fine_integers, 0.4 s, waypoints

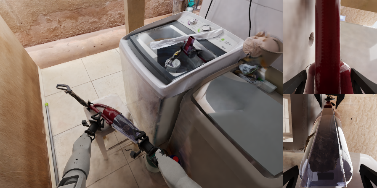R 465 223 -302, 49 85 -20, 6 19 98, 89. L 542 524 -368, 99 3 -15, 15 17 97, 64. Base. Head 20 50. Camera 136 76 531, 60 21 -77, 33 -94 0
46464,22303,-30154,5218,21249,17207,8915,54218,52369,-36829,11691,14301,10423,6382,0,0,0,3442,8745

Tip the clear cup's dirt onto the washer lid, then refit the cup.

46721,22848,-30374,5167,21280,17108,3581,54780,52420,-37113,11720,14295,10409,908,-7,-7,1,3440,8745
